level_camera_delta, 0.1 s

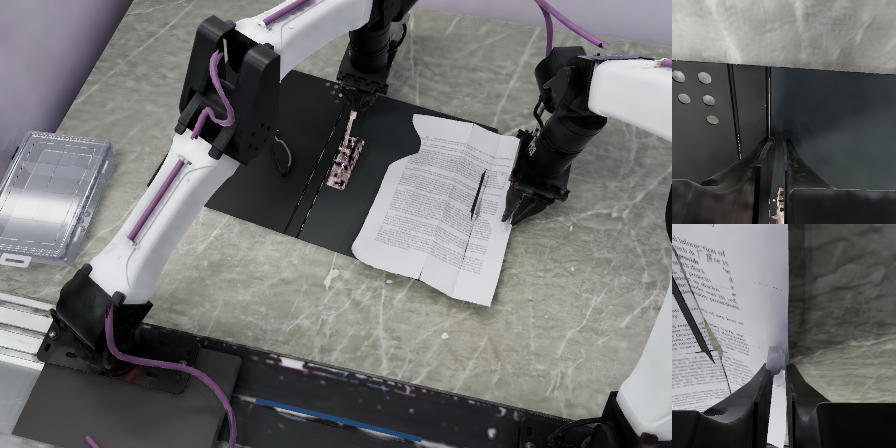R 264 692 387, -13 99 -1, 92 12 -37, 11. L 41 695 592, 2 98 21, 94 5 -33, 6. Camera 712, 0 88 47, 100 0 0

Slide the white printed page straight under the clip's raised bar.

R481491518508499509489 L507478503503503494501
